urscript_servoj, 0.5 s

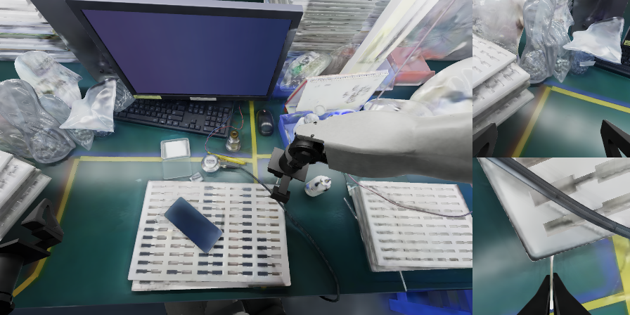R joints -43 -68 88 108 32 -1 57, 372 -317 34, -1 1 -100, 68 73 0, 3. L joints -31 4 3 -126 5 27 0, 444 251 195, 93 0 -37, 0 -100 -1, 89. Torso joints -240. Base. Camera 264 -92 597, 34 -19 -92, -36 -93 6
servoj([-0.7580, -1.1933, 1.5396, 1.8793, 0.5512, -0.0212, 0.9959]) # right
rq_move(246) # right
servoj([-0.5427, 0.0757, 0.0531, -2.1978, 0.0803, 0.4706, 0.0001]) # left
rq_move(2) # left
set_torso([-0.240])
set_base([0.000, 0.000, 0.0000])

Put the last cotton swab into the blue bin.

servoj([-0.8689, -1.2468, 1.5069, 1.8261, 0.6153, 0.3570, 1.0143]) # right
rq_move(255) # right
set_base([0.000, 0.000, -0.0003])
